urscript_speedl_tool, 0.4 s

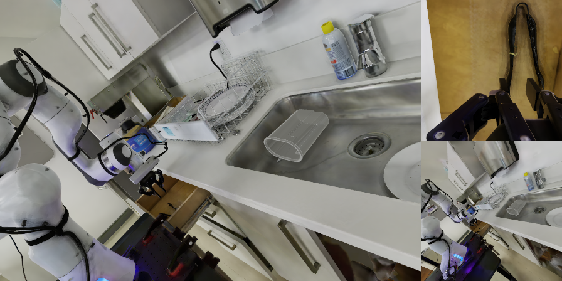R -596 493 910, 1 100 0, -77 1 -64, 29. Camera 443, -26 38 89, 83 55 0

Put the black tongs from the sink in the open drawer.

speedl(in_tool([0.001, -0.001, -0.127, 0.00, 0.00, 0.00]), a=5)
rq_move(172)
